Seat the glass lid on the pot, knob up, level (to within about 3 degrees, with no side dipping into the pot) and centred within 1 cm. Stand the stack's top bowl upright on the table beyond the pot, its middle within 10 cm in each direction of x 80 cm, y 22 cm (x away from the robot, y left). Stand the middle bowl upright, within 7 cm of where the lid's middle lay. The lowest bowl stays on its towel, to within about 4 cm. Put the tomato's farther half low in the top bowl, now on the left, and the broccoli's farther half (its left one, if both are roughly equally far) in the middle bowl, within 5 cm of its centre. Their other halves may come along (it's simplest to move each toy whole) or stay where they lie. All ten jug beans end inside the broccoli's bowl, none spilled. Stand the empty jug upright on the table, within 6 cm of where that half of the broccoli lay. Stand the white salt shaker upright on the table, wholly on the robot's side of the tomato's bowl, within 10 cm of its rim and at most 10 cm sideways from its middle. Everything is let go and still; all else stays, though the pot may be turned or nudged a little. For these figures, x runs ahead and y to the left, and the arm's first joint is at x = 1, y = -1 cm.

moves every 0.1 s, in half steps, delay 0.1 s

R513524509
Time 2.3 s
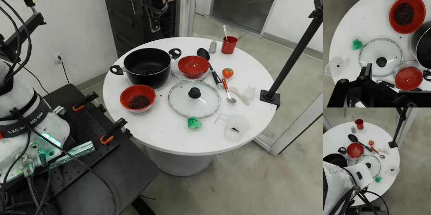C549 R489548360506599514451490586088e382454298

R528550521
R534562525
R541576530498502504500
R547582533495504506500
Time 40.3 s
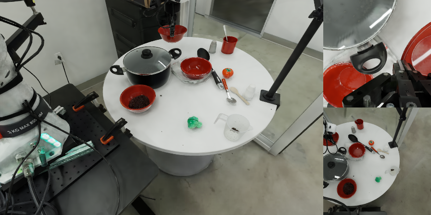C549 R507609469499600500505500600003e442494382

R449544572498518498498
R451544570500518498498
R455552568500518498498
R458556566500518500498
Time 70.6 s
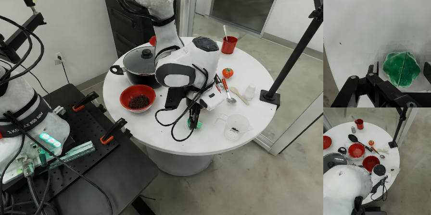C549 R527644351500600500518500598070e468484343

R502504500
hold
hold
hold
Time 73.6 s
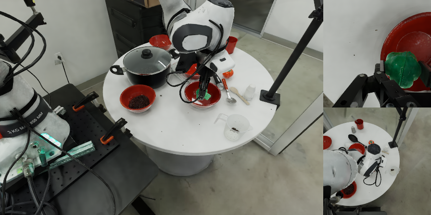C549 R538629377500600502529498596053e461481353

R529564533494510499490
R524550526496510500490
R520542522496508500490
R514536517498508500490
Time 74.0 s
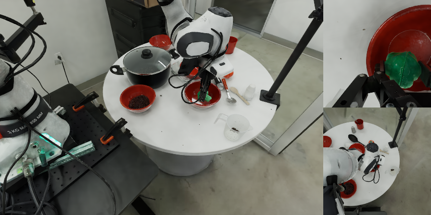C549 R541636380500600501531499595053e464487356

R511534515498506500490
R509532515498506500490
R509532515498506500490
R509530515498506500490
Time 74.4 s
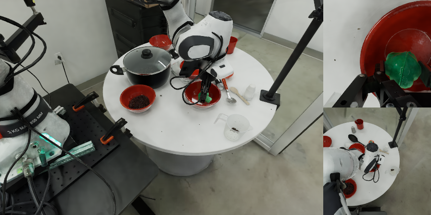C549 R542639381500600501532499595053e465491358

R509530513498506500490
R507524511498506500490
R505520511498506500490
R503516508498506500490
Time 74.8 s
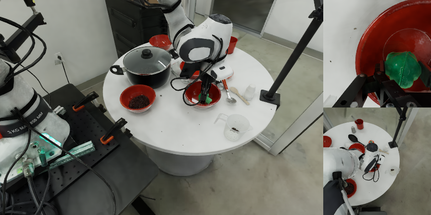C549 R542642382500600500532500595053e466492358

R503512508498506500490
R501512508498506500490
R501512508498506500490
R501510506
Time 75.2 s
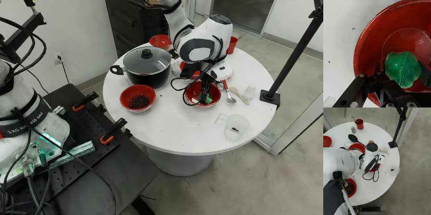C549 R542642383500600500534500594053e466494359

R502508502
R502504498
R502500496
R503498494500500500515
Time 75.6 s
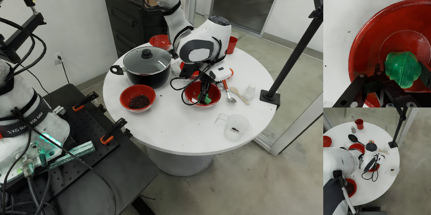C549 R543644384500600500535500594053e466494359

R502496496500500500515
R500498498500500500515
R498498498500498500510
hold
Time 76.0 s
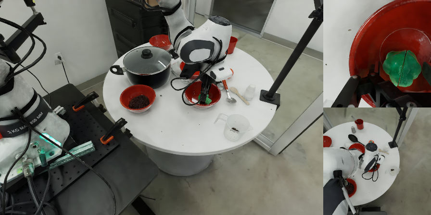C549 R543643383500600500535500594068e466495359

hold
hold
hold
hold
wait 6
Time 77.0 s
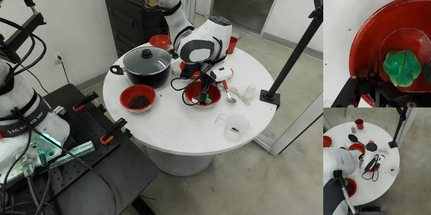C549 R543643383500600500534500594068e466494359

hold
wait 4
R500460500
R500422500500502498500
R506386474497506492500
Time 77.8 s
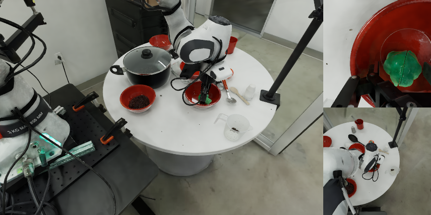C549 R543641383501600500533500594068e465492359

R511364449493508487500
R512370413491512485493
R512388391492514483493
R512420389491514485491
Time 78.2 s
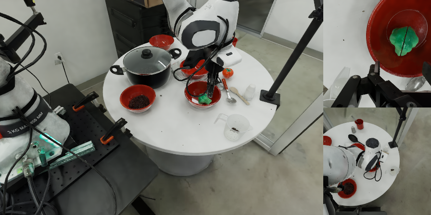C549 R548621371509600496536501593061e459480354

R514446395494514483500
R516466411494512483500
R514480437495510485500
R515486447497508488500
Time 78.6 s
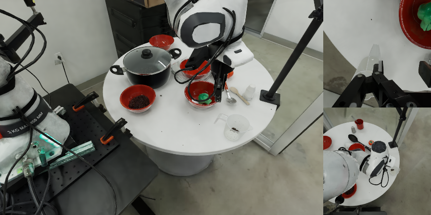C549 R550615358514599493540501592058e456475351

R516490455497506488500
R518490459497506490500
R518492461499506490500
R517492467499504490500
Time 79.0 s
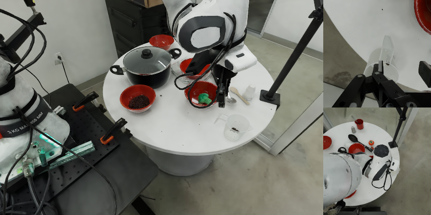C549 R552615351517598490542502591058e456474350

R515492473499504492500
R514492477499502492500
R514492479501502492500
R514492479501502492500
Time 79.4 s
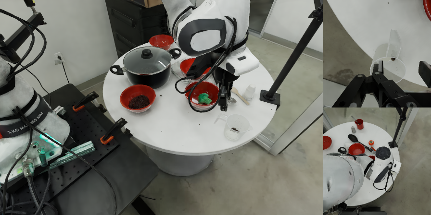C549 R553614348519598489543501590058e456474349

R514492477501502494500
R514492483501502494500
R513492489
R511494493
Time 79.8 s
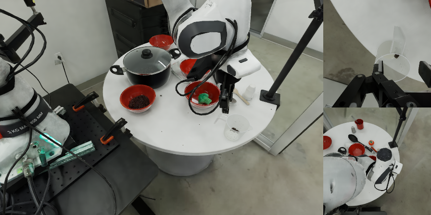C549 R553614345519597489544501590058e457474348

R509494495
R508494497
R506494497
R504496496
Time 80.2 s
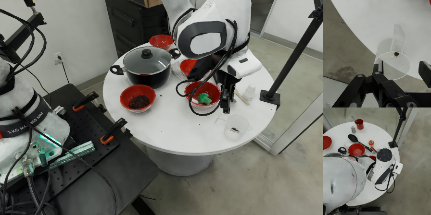C549 R554614345521597489544500590058e457474348

R502498498
hold
hold
hold
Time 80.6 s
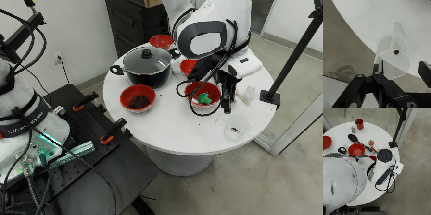C549 R554613345522597489544500590058e456474349

hold
R491518511496510496500
R482534520493520489500
R475550530489530485500
R472564538488536483500
R488570525489528487500
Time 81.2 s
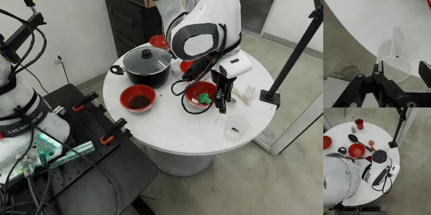C549 R550617348524596485553500585058e455476354

R507568509493520489500
R523558490495512491500
R534548481497510494500
R535540487498508496500
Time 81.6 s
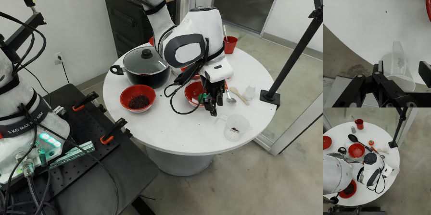C549 R548625348526594480557502582058e455482361

R532536497500508496500
R530534503502508496500
R528534507502508496500
R526536504502506496500
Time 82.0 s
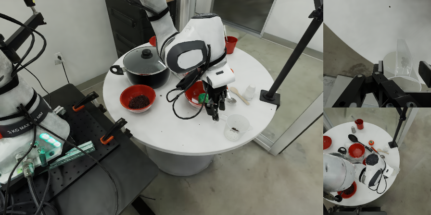C549 R550628347526594479557502582058e458485362

R526536504502506496500
R524530504502506496500
R522524506502506496500
R521520508502506496500
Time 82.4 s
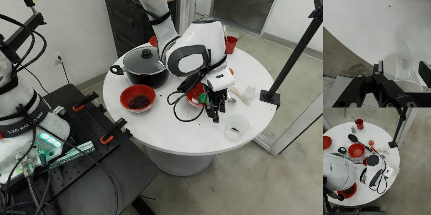C549 R551630346527594479557502582058e459486362

R519518508502506498500
R519516508502506498500
R517516508502506498500
R516516505502506498500
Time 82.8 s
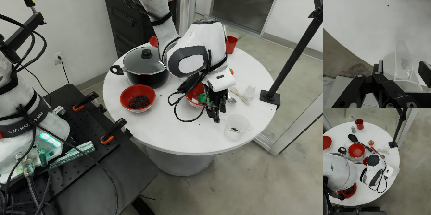C549 R552631347527594480558500581058e460488362

R510514503
R506508501
hold
hold
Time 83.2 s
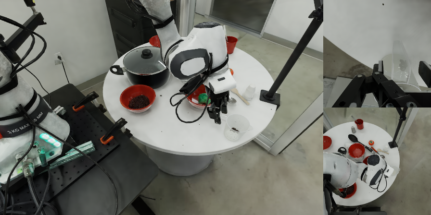C549 R553633347528594479559500580058e461490363

R498494502
R496496502
R496496500
R496496500
R496496500
R496496500
R496496500
R496496500
R496496500
R496496500
R496496500
R494498499
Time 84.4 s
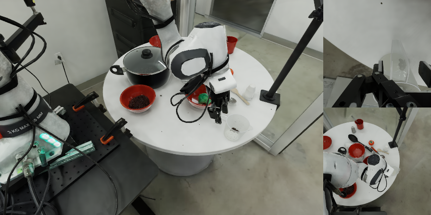C549 R554633348528594480560500580058e461490363

R494498499
R494500499
R494500499
hold
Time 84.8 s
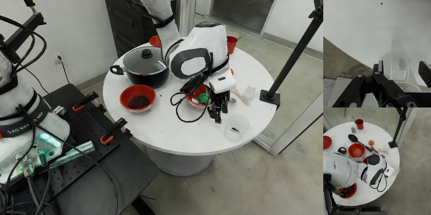C549 R553633347527594480560500580058e461490363

hold
hold
hold
hold
R500500502498498500460
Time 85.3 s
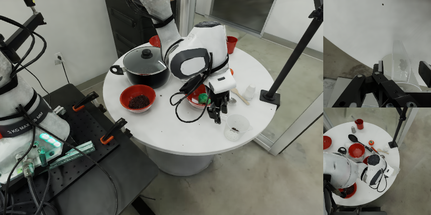C549 R553633347527594480560500580057e461489363

R500500500498498500460
R500500500498498500460
R500500498498500500460
R502500496498500500463
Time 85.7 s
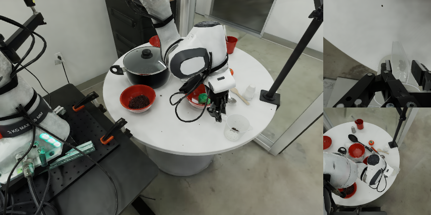C549 R553633348527594480560500580027e461489363

R502498496500500500472
R502498496500500500474
R502498496500500500474
R502500496500500500474
hold
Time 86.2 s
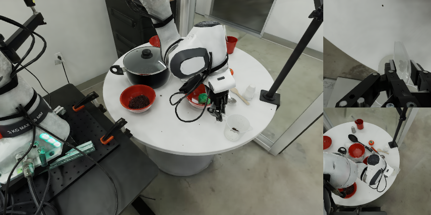C549 R553633347527594480560500580026e460489363

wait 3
R499464506502502502490
R497428514504502504490
R486396539515510511490
R472376566522514518490
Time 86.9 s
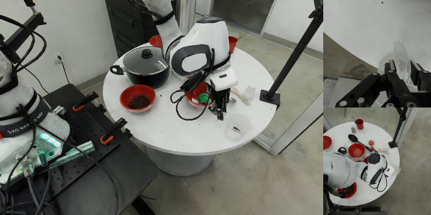C549 R554627348525595480561500579026e458485361

R455380592530518525490
R446390609534522525490
R445418611532522523490
R450444610528522521490
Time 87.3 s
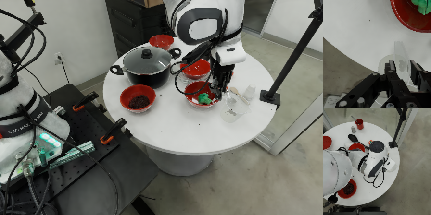C549 R548610361512599493568498574026e451473355

R456464604526520521490
R462476601524520518490
R468480601522520518490
R473482600522522518490
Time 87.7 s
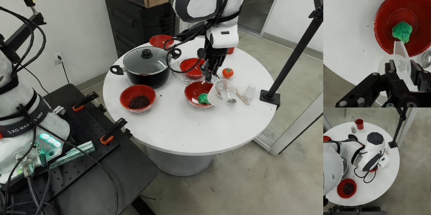C549 R540604376502600504573496568026e447468352

R474484602524522518490
R474486602524522518490
R474486602524520520490
R474490602524520520490
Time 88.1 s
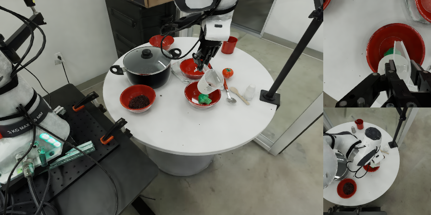C549 R533602391492598516579497561026e447468352

R476494602524522520490
R479500598522520518490
R487504575517518514490
R492512566513516513490
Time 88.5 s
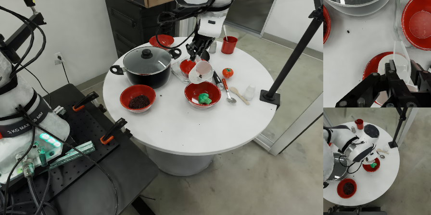C549 R529600402486596526583497556026e447468352

R495520558511514513490
R499524554511514513490
R501526550509514511490
R504526545509512509490
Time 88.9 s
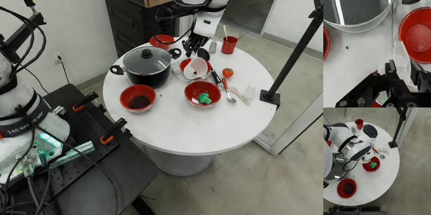C549 R526601409483593531585498552026e448469353

R506524541507512509490
R507522537507510509490
R509520535507510507490
R509520535507510507490
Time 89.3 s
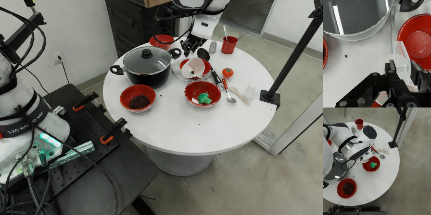C549 R525602412481592534586499550026e449470354

R507520533505510507490
R509518529505508507490
R512516523504508504490
R512516519504508504490
